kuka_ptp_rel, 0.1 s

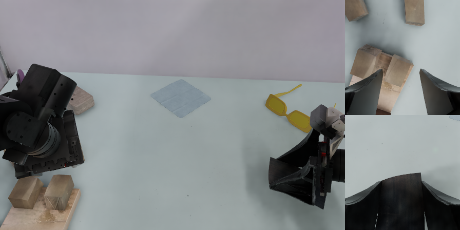R joints -6 95 42 5 -69 -46, 337 -190 96, 33 90 -27, 94 -34 -1, 61. L joints -20 84 54 -30 -24 -34, 324 247 103, 57 22 -79, 37 -93 0, 59. Camera -34 7 565, 75 3 -67, 5 -100 1

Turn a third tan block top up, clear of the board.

R: GRIP(42.9)
L: PTP_REL {A1 0.50, A2 2.69, A3 3.54, A4 -3.52, A5 0.27, A6 -3.56}
L: GRIP(80.9)
